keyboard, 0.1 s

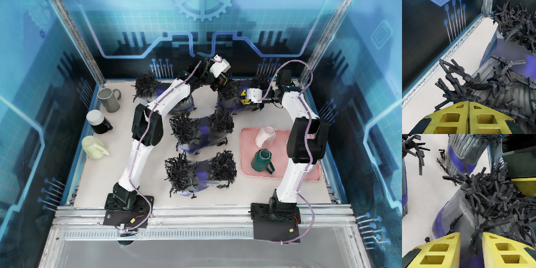R 193 776 644, -83 45 33, 0 -60 80, 18. L 109 754 735, 74 50 46, 52 2 -85, 0. Camera 963, 0 86 50, 100 0 0

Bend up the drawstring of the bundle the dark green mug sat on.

R> f1 w3 e1 L> r1
